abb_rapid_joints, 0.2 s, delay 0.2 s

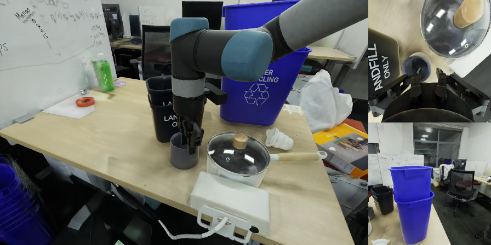R joints -174 -60 96 -123 -89 114, 598 207 93, -5 1 -100, -95 30 5, 42. Camera 321 445 406, 65 -52 -55, -62 -79 1
MoveAbsJ [-173.6,-59.9,96.1,-123.4,-88.7,113.9], vmax, fine, tool0;
g_MoveTo 41.8;

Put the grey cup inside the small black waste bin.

MoveAbsJ [-173.9,-58.2,97.7,-126.8,-88.8,113.8], vmax, fine, tool0;
g_MoveTo 37.7;
